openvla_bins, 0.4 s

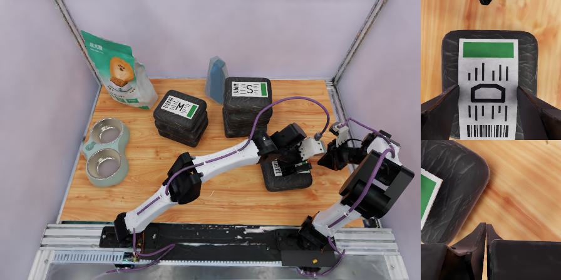R 418 79 963, -57 -5 82, 77 -37 51, 0. L 298 83 920, 71 25 66, 11 89 -45, 69. Camera 947, -1 -51 -86

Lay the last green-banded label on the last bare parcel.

128 128 128 128 128 128 0 128 127 125 129 126 128 245
